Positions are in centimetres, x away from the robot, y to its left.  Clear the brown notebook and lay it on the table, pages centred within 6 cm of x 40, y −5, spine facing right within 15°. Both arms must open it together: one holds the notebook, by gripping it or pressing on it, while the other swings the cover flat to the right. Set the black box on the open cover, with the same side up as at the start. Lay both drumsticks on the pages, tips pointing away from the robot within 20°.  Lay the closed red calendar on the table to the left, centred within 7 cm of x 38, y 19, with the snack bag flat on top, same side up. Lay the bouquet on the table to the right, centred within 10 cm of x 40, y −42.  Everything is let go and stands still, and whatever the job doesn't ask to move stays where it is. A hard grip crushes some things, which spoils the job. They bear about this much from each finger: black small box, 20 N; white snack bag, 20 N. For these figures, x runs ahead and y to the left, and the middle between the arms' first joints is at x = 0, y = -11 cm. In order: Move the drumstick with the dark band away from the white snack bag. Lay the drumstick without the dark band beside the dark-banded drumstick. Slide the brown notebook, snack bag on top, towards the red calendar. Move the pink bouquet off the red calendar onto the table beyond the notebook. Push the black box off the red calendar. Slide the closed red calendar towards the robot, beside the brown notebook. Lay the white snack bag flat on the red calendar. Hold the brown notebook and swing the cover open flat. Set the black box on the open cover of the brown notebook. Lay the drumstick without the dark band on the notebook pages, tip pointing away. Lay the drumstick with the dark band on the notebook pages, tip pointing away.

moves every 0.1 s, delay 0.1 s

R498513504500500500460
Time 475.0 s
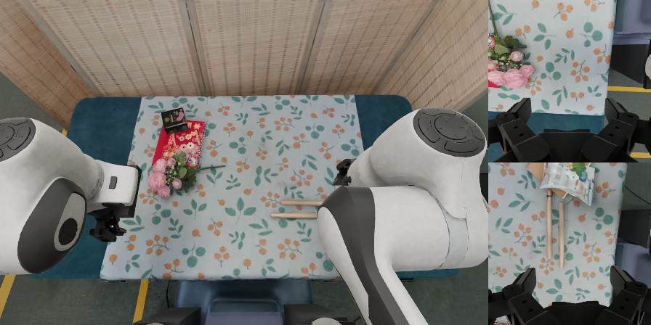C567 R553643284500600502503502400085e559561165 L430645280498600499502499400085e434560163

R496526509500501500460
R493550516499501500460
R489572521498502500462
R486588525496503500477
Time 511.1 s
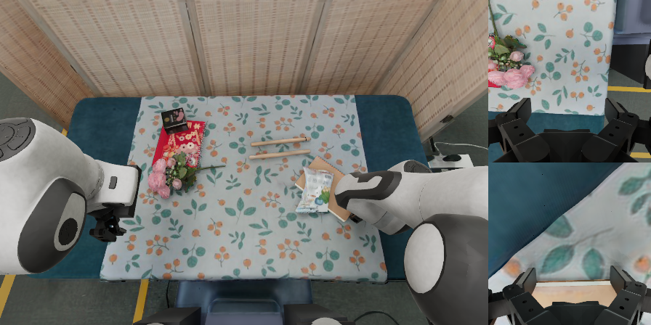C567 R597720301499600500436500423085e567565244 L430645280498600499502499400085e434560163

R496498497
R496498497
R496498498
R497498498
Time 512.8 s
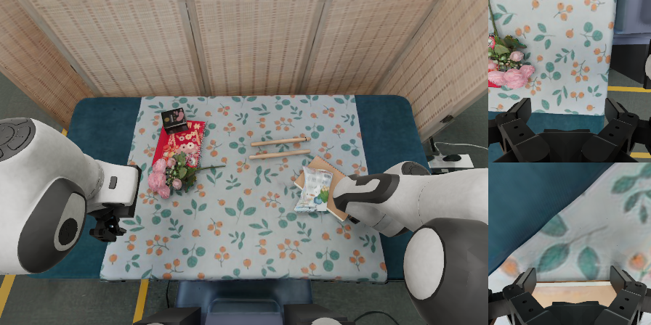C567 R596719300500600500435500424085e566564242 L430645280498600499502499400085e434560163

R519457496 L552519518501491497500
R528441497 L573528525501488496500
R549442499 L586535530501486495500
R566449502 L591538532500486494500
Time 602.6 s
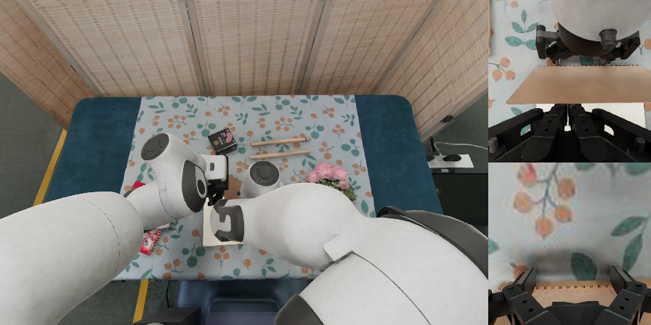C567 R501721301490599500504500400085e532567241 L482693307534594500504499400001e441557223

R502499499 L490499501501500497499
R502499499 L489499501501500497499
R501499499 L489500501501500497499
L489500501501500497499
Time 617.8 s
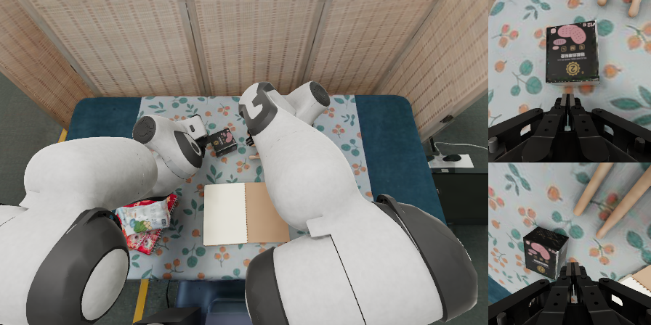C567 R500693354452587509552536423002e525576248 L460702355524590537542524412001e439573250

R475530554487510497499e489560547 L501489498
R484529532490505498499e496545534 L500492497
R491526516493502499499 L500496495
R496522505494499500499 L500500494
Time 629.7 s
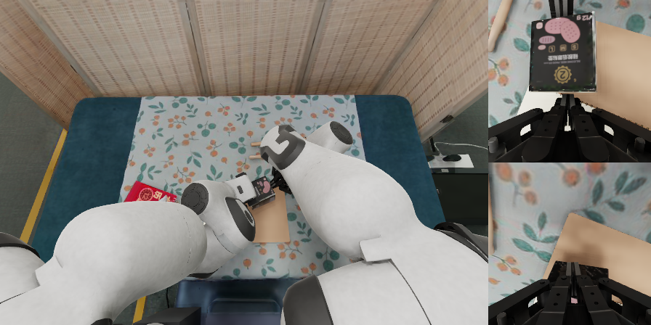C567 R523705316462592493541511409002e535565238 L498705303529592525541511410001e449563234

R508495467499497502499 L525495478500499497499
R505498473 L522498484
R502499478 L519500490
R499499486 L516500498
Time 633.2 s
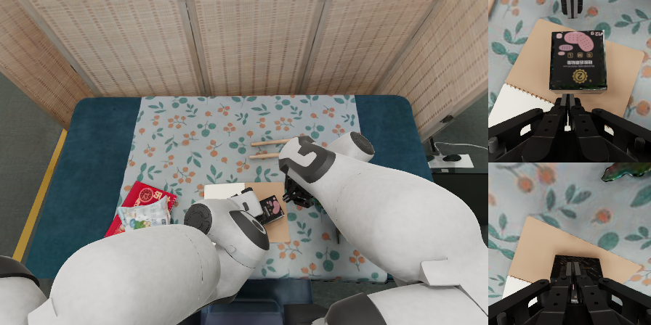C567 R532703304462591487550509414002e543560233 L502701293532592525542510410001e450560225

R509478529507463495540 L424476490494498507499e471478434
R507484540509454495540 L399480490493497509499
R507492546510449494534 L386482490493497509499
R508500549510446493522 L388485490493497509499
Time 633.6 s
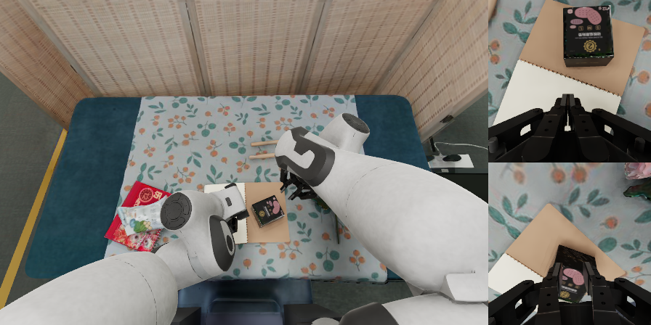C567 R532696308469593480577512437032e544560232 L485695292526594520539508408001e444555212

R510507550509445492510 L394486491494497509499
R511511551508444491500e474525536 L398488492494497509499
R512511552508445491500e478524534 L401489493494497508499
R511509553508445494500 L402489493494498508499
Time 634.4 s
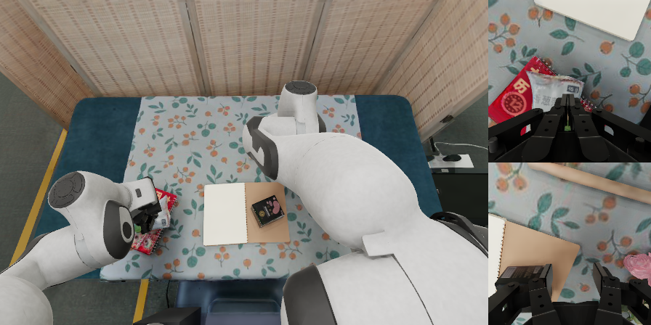C567 R530696327501598480589508546048e535567241 L426688288509599508540503409001e437552195

R510505556509445504500 L406489499494501507499
R510506554509445504500 L422493500494501506499
R510508553509445504500 L438497501495501504499
R510512550509447504500 L462503503496501502499
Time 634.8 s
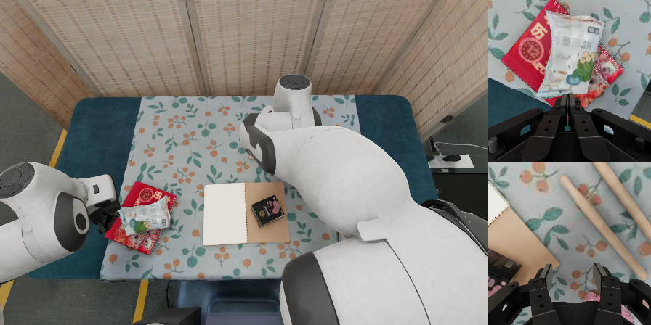C567 R529696338503599490549508587048e535569245 L401683287501600503540502409001e436552196

R509516548509448504500e515517529 L478507503497501501499
R509526542507457503500e513521531 L488509502497502500499
R510533537506467502500 L490508501497501500499
R511528530504480501500 L491507501
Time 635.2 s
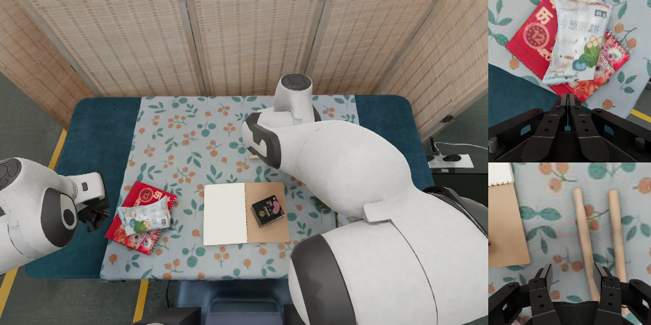C567 R528699346500600497501503600048e538571249 L396683287500600502540502409001e434552198

R511521526503489500500 L491506501
R509512523503495499500 L491506501
R508505522503497499500 L493505501
R508503520504498500500 L495503501
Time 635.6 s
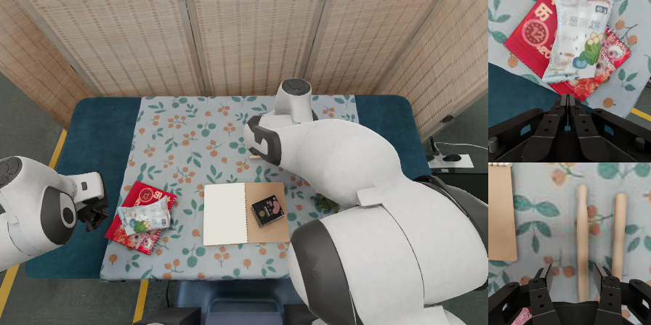C567 R529705348500600497489503599048e539574254 L394684287500600500540500408001e433552200

R510503519503498500500
R510504516
R508505511 L502498499
R504504507 L502498499
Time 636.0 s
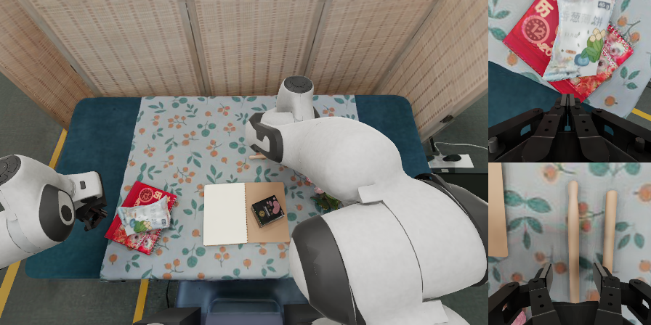C567 R531705352500600499488501599048e539576255 L393685288500600499540499408001e432552202

R500503503 L502498499
R497500500 L502498499
R497498498 L502498498
R499497498 L501498498
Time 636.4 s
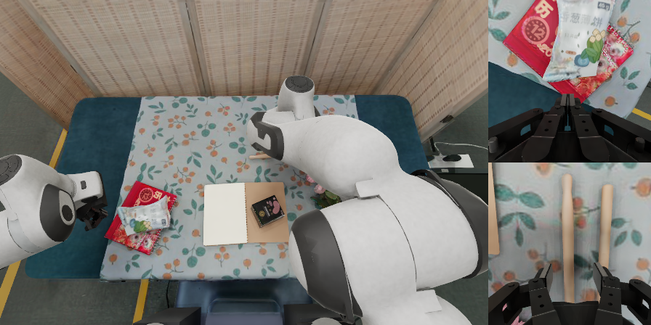C567 R531706354500600500487500599048e539577256 L393685288500600499540499408001e432552202

R500497498 L501498498
R501497498 L501498498
R501497498 L501498498
R501497498 L501498498
R501497498 L501499498
R501497498 L501499498
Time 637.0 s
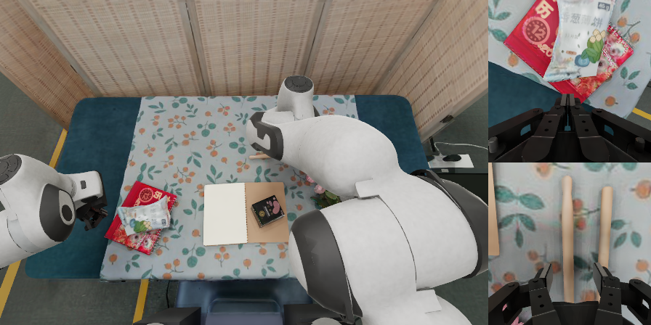C567 R531706354500600500487500599048e539577256 L393685288500600500540500408002e433552202

R501498498 L501500498
R501498497
R501499497
R500500496
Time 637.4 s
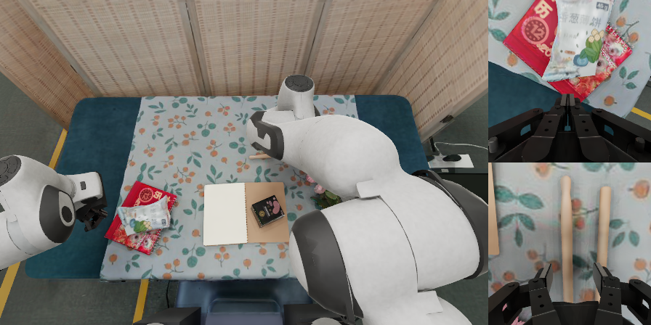C567 R531706354500600500487500599048e540577256 L394684287500600500540500408002e433552201

R500500496
R500501496
R499500497
hold
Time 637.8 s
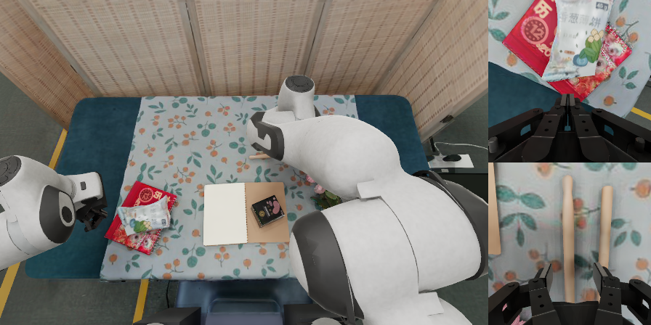C567 R531706353500600500487500599048e540576256 L394684287500600500540500408002e433552201

hold
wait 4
R500510500
R500519500
R499526501
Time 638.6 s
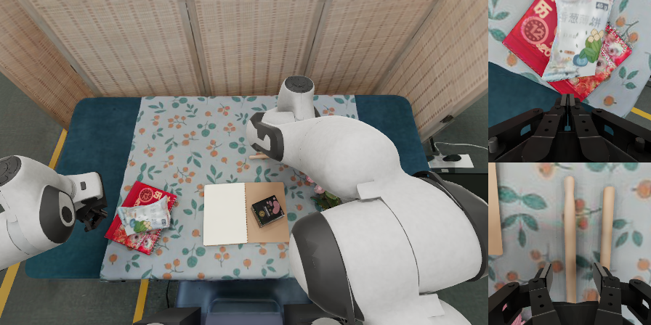C567 R531706352500600499488501599048e539576256 L394684287500600500540500408002e433552201

R499532503
R498532505
R496529506
R496524507
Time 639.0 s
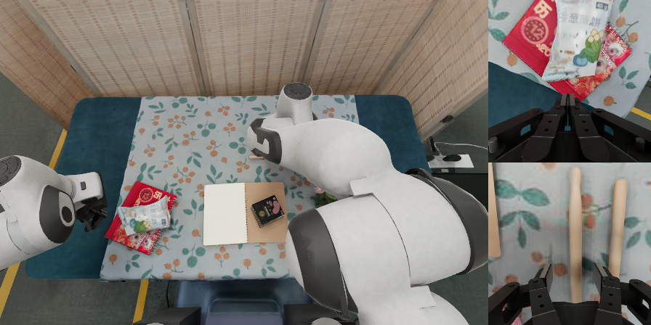C567 R532712351501600499487501599048e539578257 L394684287500600500540500408002e433552201

R495520508
R495515509
R495512509
R495510510
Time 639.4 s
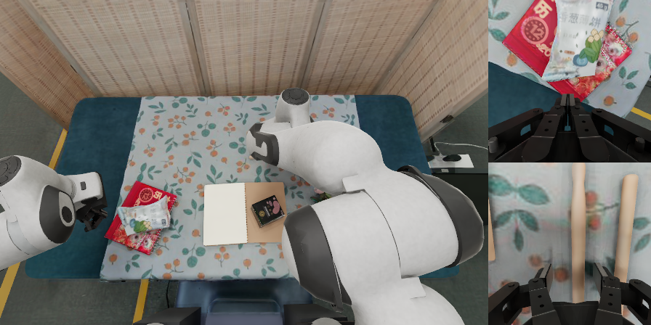C567 R532715350502600499487502599048e538580259 L394684287500600500540500408002e433552201

R495509510
R495509510502501502460
R495509510502501502460
R495508508501501502460
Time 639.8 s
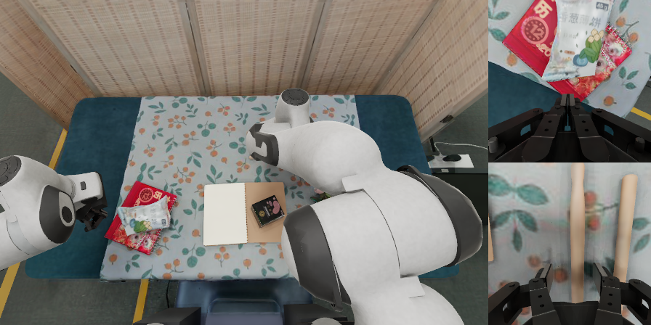C567 R531716351502600500487500599032e538581259 L394684287500600500540500408002e433552201

R497507507500501502468
R499504505500500501482
R500504502500500501485
R501504500499499500485
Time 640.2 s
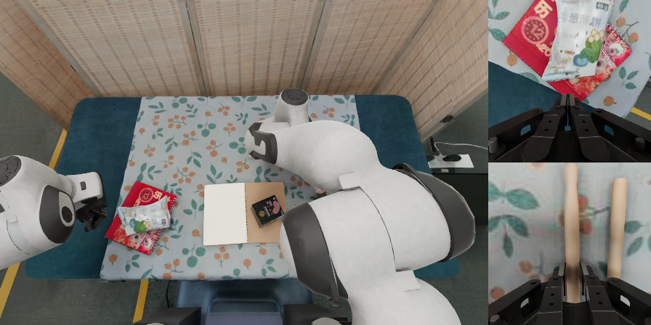C567 R531717353500600501489499599016e538582260 L394684287500600500540500408002e433552201

R501504498499499500485
R501504498
R501504498
R501504498
R501504498
R501491498
R501479498
R501469498
R501459497
R502462495
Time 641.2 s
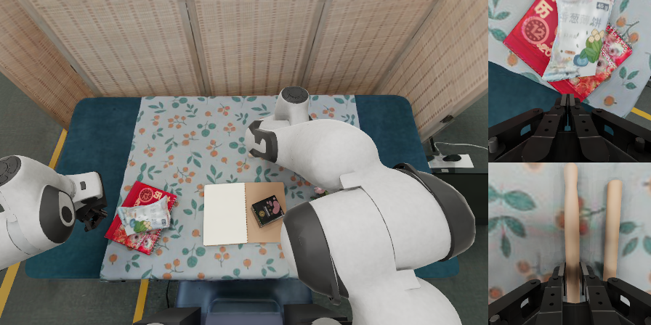C567 R530714354499600500489499599016e538581260 L393684287500600500540500408002e433552201

R503467493
R504476491
R505482490
R505485490
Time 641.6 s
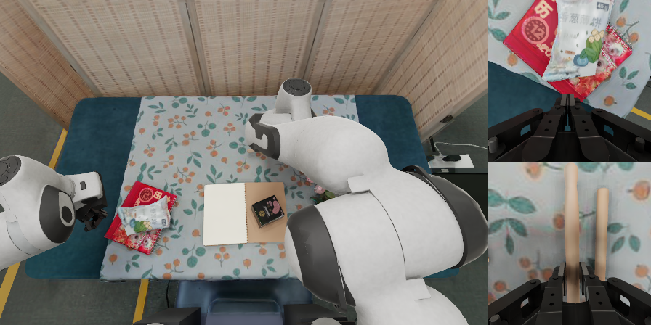C567 R529710355498600501489499599016e539579259 L393684287500600500540500408002e433552201

R505486490
R505486491
R503488492
R501492493
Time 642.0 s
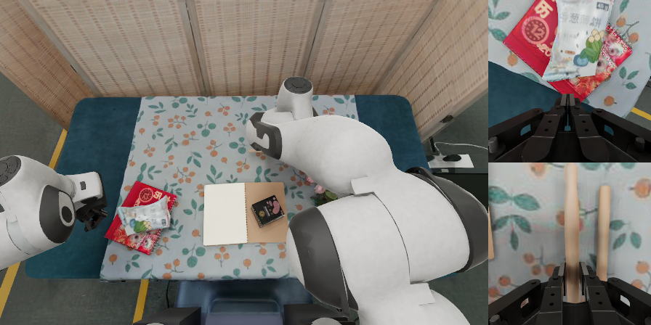C567 R531707354500600500488500599016e539578257 L394684287500600500540500408002e433552201

R500497495
R499501498
R500503500
R500504503
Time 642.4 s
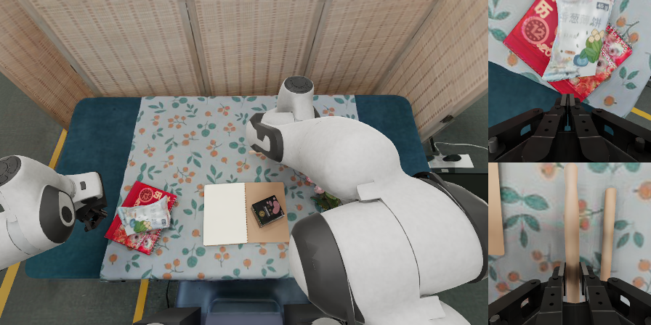C567 R530705352500600499487501599016e539576255 L394684287500600500540500408002e433552201

R501503504
R500502504
R500502504
R500503504
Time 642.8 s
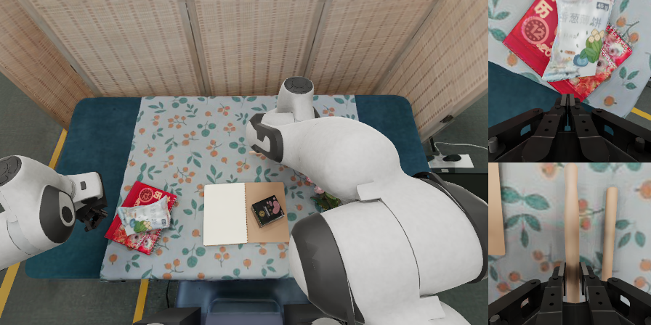C567 R531706352500600499488501599016e539576255 L394685287500600500540500408002e433552201

R500503504
R500502504
R500502504
R500502504
R500502504
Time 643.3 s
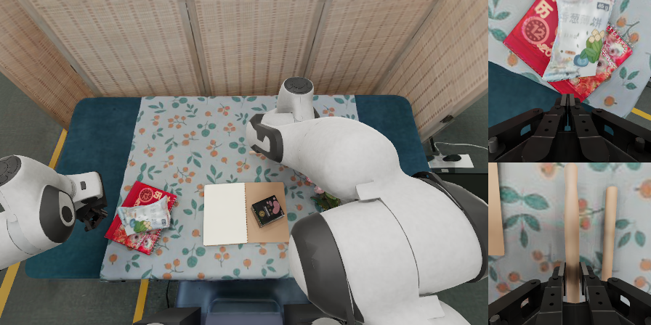C567 R531706352500600500488500599016e539576256 L394684287500600500540500408002e433552201

R500501503
R500500502
hold
hold
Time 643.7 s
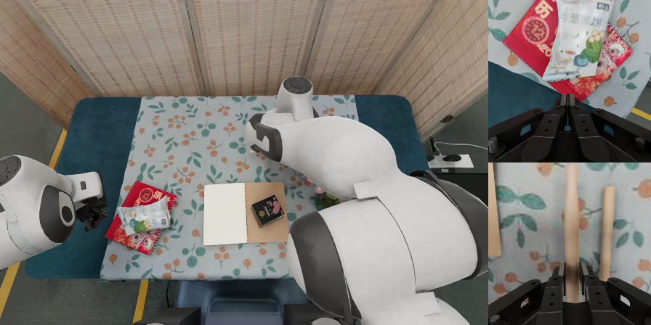C567 R531706353500600500488500599016e539577256 L394684287500600500540500408002e433552201

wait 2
R500487499500502500490
R500475499500504500490
R498455496500508500490
R495438490499511501490
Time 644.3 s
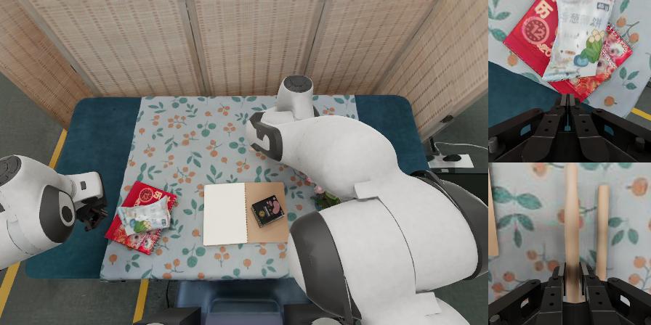C567 R531703355501600501492499600016e539575254 L394684287500600500540500408002e433552201

R477444472499522501490
R461457455499531501490
R447477438498538501490
R441492426498541501490
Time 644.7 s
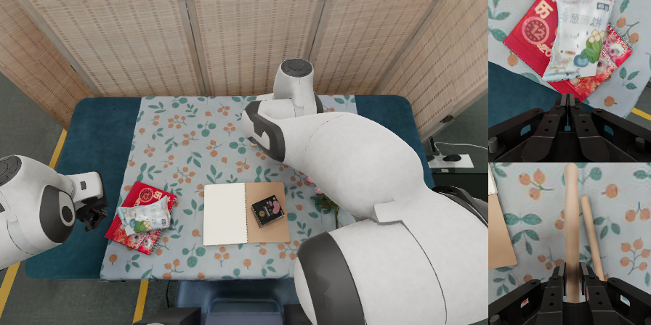C567 R525690352500600502515498599016e539570248 L394684287500600500540500408002e433552201

R441498423498542501490
R445499426499543501490
R447497427500543501490
R448495428500544501490
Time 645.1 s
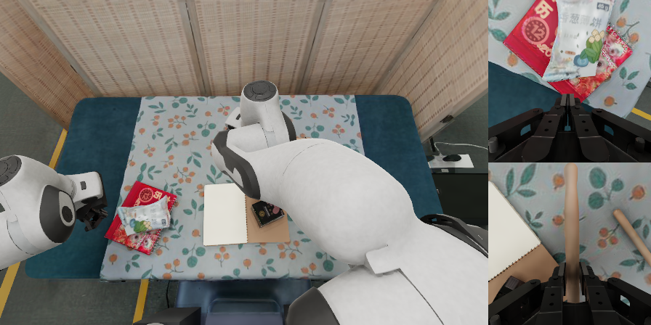C567 R505690333501600500557499582016e535564237 L394684287500600500540500408002e433552201

R447494428501544502490
R446494428501543502490
R448497430501543502490
R451501433500543502490
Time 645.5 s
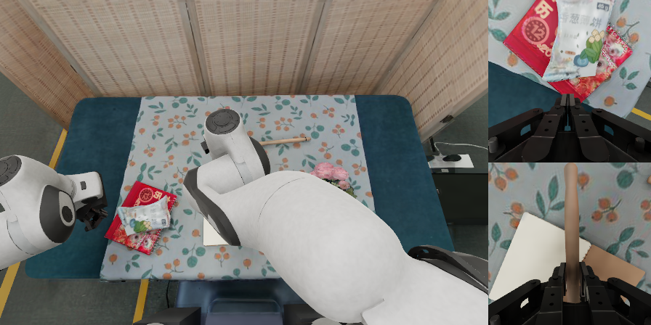C567 R487690314502600500588498547016e533561229 L394684287500600500540500408002e433552201

R464520446500535502490
R475537458500526502490
R490550474499517501490e481512513
R499559486499512501490e475519522
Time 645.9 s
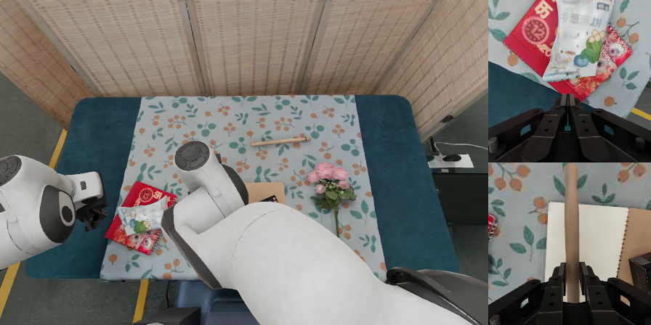C567 R474695299501600501599499514016e530561225 L394684287500600500540500408002e433552201

R502552494498508501490
R503542497498506501490
R501528498498504502490
R497518497499502502490
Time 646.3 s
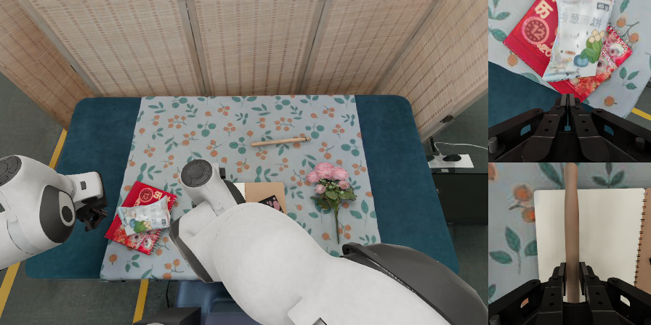C567 R475710297502600501600498506016e523566230 L394684287500600500540500408002e433552201

R495511497
R495509497
R496506497
R497505497
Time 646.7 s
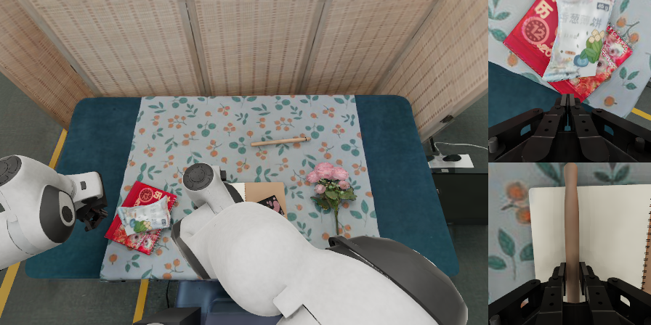C567 R475714297502600501600498506016e521568232 L394684287500600500540500408002e433552201

R497503498498501502523
R497502498498501502523
R497502497498501502523
R497503497498501502515
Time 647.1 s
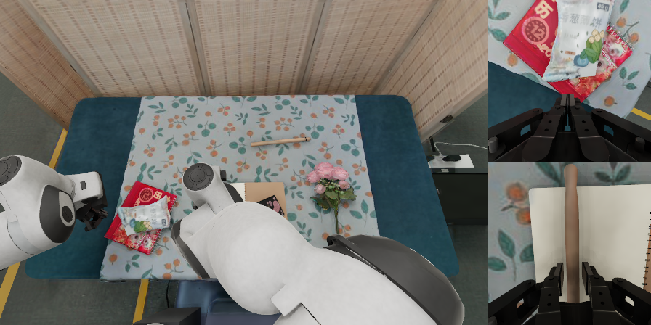C567 R475714298502600501600498505029e521568232 L394684287500600500540500408002e433552201

R498503497
R500502498
hold
hold
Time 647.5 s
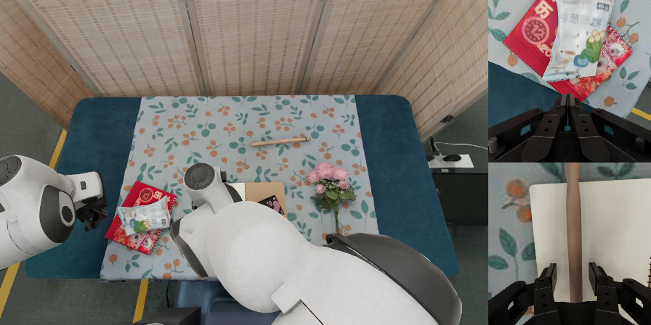C567 R474715297500600500600500504038e521568233 L394684287500600500540500408002e433552201

hold
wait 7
R500485500
R500471500
R506453506500507500510
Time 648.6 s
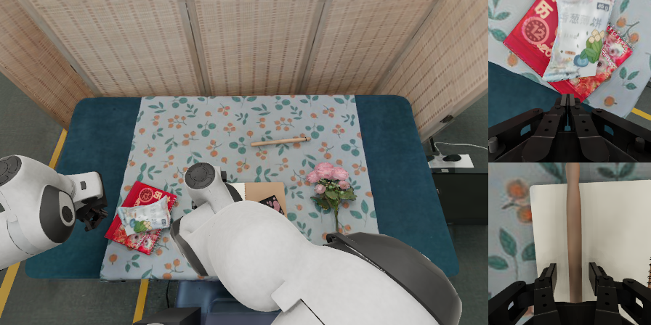C567 R474714297500600500600500504038e522567232 L394684287500600500540500408002e433552201

R515438511500515499510
R534445530500528499509
R550459546500537498500
R563478558500542498500
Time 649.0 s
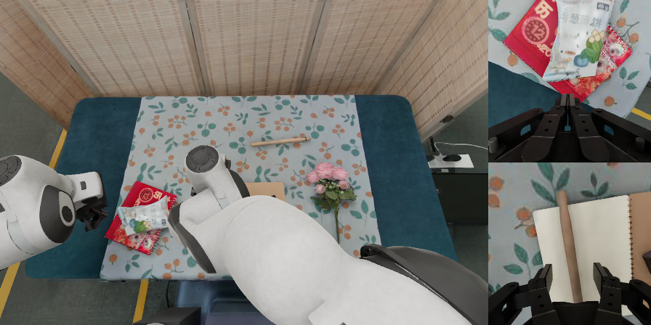C567 R477701304498600500599502488048e527564230 L394684287500600500540500408002e433552201

R568493565499543497500
R567500568498543498500
R563504570498543498500
R559506572498543498500
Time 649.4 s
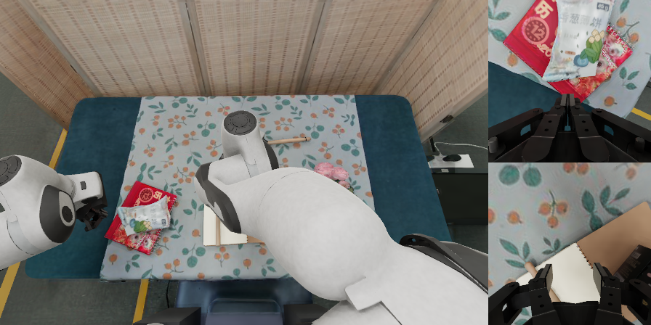C567 R497696323498600502585503448048e532564234 L394684287500600500540500408002e433552201

R557506573498542498500
R557506573497542498500e495532546
R557505574497541498500e498536548
R556510573497543498500
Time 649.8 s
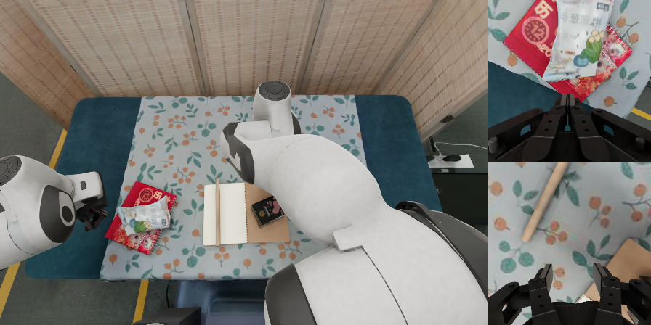C567 R515696345498600502557503418048e531571245 L394684287500600500540500408002e433552201

R554516571498544499500
R538526553498535498500
R524534536498525498500
R508527519498515497500
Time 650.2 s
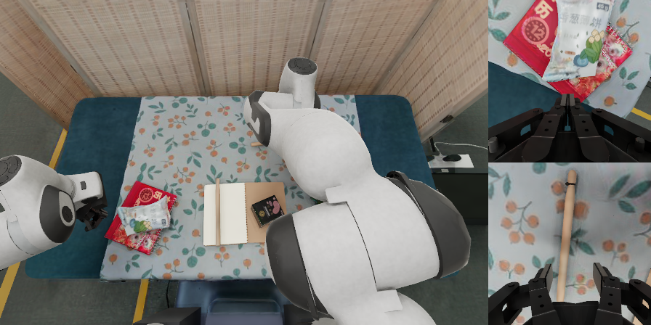C567 R533702365498600502518502402048e532582258 L394685287500600500540500408002e433552201

R499516508498508498500
R496503504499505498500
R497495503499504499500
R498493501499503499500
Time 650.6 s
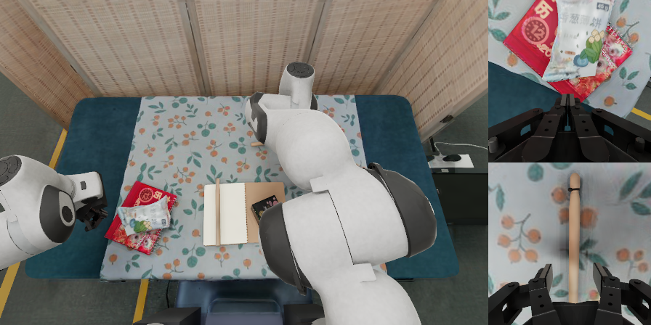C567 R533707367499600501514501401048e531587262 L394685287500600500540500408002e433552201

R499494500499503499500
R501495498
R502497498
R502498498
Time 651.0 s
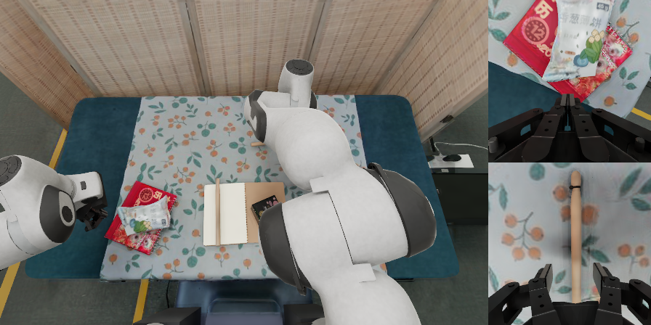C567 R532706367499600500511500401048e530587262 L394685287500600500540500408002e433552201

R502499498
R501499498
hold
hold
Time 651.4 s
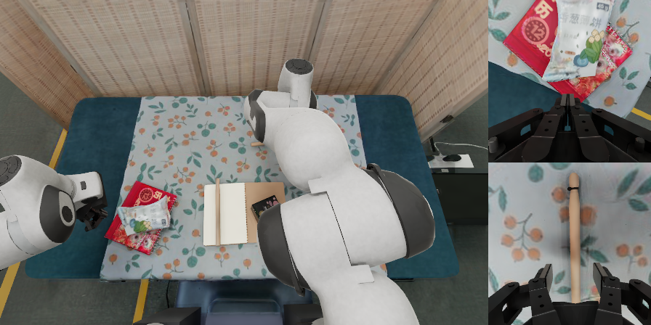C567 R532706367500600500511500401048e530587262 L394685287500600500540500408002e433552201

hold
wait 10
R499508500
R498518499
R498525500
